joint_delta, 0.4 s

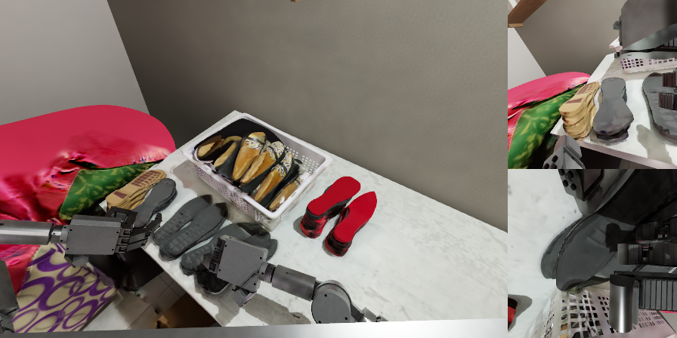R joints -107 109 -142 89 29 -20 89, 341 47 46, 36 -8 -93, -72 -65 -22, 45, tips -58 -60 140, -78 -131 143, -35 -108 115, -6 -90 64. L joints -93 -74 -129 89 -73 -118 -11, 450 389 118, 81 33 -48, 33 -94 -9, 129, tips -61 47 147, -95 192 126, -73 218 119, -11 105 32. Torso joints 15. Base. Camera 58 -2 733, 69 -1 -72, -2 -100 -1

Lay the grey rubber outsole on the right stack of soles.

R483515506529462464515496t500494496i497495501m496489510 L500500500500500500500501t500500500m500501500r500500500 B500500500
